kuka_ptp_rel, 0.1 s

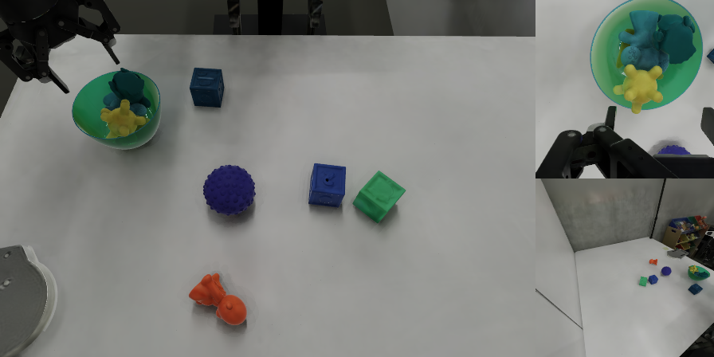R joints -27 34 -3 -107 12 137 -72, 544 -293 181, 0 14 -99, -55 83 11, 78. Camera 911 -43 556, -46 1 -89, 2 100 0

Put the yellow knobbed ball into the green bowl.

END
